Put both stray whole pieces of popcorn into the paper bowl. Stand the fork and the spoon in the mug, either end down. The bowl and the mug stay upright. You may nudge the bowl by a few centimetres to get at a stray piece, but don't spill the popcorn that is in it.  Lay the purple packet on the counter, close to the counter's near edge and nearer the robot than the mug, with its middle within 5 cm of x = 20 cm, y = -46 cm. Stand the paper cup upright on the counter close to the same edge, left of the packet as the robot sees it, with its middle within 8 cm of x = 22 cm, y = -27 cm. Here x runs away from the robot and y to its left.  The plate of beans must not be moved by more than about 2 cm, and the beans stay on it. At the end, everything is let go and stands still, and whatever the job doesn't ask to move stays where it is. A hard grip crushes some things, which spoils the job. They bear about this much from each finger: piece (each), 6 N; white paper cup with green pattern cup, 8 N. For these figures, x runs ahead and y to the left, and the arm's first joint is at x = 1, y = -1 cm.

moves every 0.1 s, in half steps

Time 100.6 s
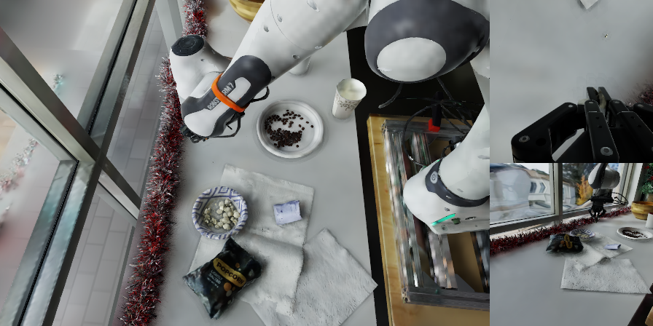C563 R470701375499600500421499439010e553561339

R507476501
R510494498
R511500500
R510500501
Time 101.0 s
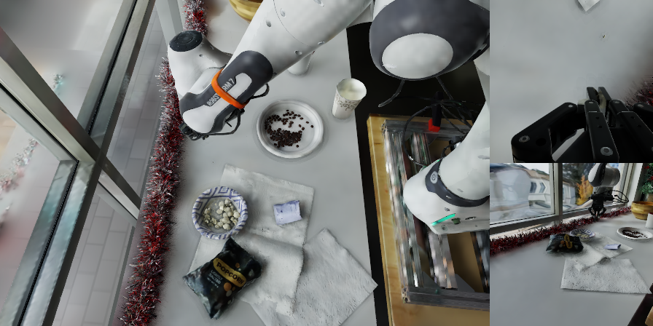C563 R470700375500600499421500439010e554560339

R507498501
R504496501
R501496501
R500494500
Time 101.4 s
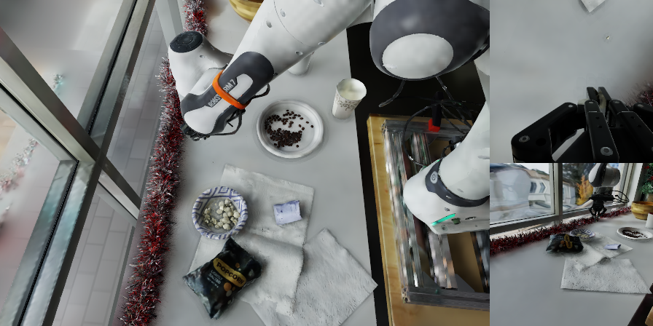C563 R471700375500600500422500438010e554560339

R500496500
hold
hold
hold
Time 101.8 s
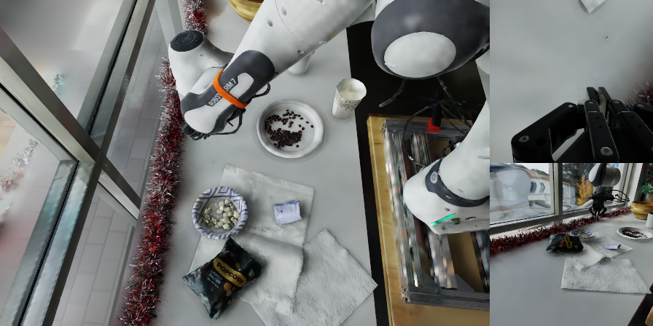C563 R471699375500600500421500438010e555560339

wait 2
R505494472500490500500
R512490443500480500500
R514488436500478500500
R516484419499474501500
